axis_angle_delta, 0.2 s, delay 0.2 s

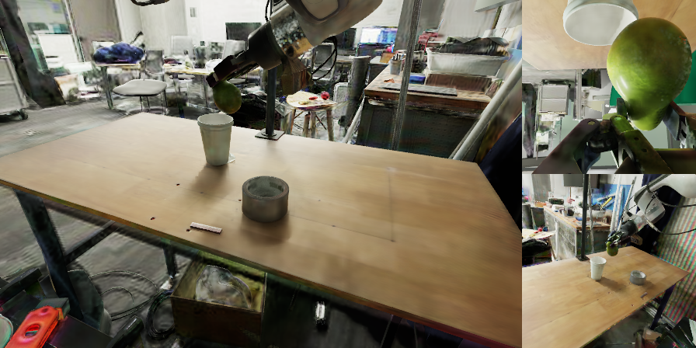R 598 -6 221, -2 86 -52, -100 -2 0, 35. Camera 60 -362 320, 81 37 -46, 43 -90 2

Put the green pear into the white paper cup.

position: 1.6 2.1 0.2; rotation: 1.00 0.02 -0.08 6.4; gripper: 0.0
